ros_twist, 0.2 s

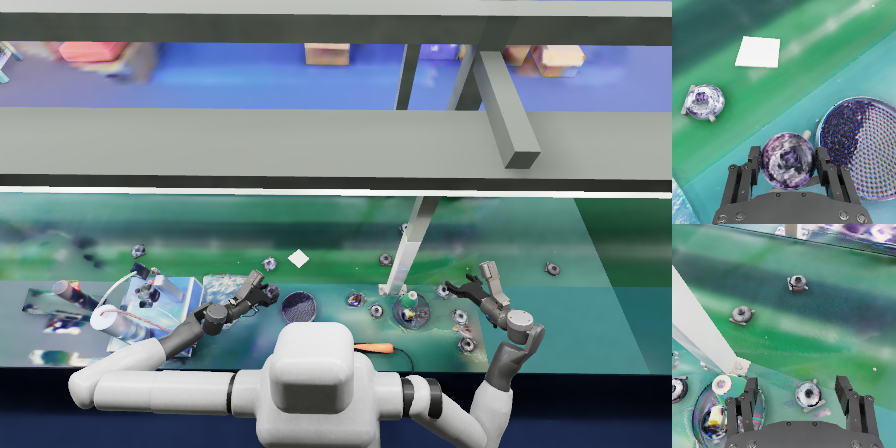R 369 -436 218, 76 32 -57, 37 -93 -3, 72. L 371 205 79, 61 -48 -63, -62 -78 0, 51. Camera -88 -41 1282, 53 1 -85, 2 -100 0

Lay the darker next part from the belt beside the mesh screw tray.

right_twist: {linear: {x: 0.000, y: 0.000, z: 0.000}, angular: {x: 0.00, y: 0.00, z: 0.00}}
right_gripper: {position: 0.072}
left_twist: {linear: {x: -0.135, y: -0.023, z: -0.011}, angular: {x: -0.02, y: -0.01, z: -0.60}}
left_gripper: {position: 0.036}
